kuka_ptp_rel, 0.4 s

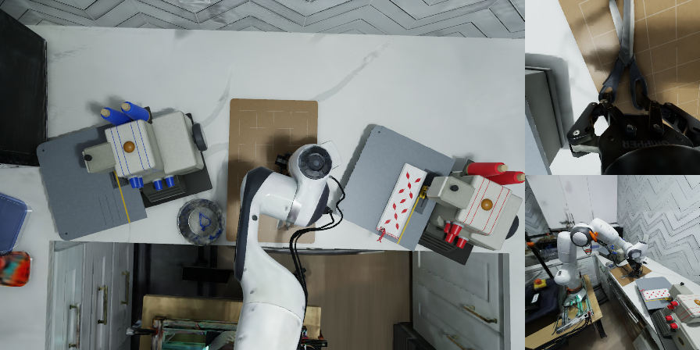R joints -24 17 9 -110 -2 128 1, 594 -160 22, 0 1 -100, 28 96 1, 66. Camera 536 -60 1147, 3 0 -100, 7 -100 0

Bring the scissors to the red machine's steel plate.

PTP_REL {A1 -0.03, A2 0.12, A3 0.01, A4 -0.01, A5 -0.03, A6 0.13, A7 -0.02}
GRIP(66.4)
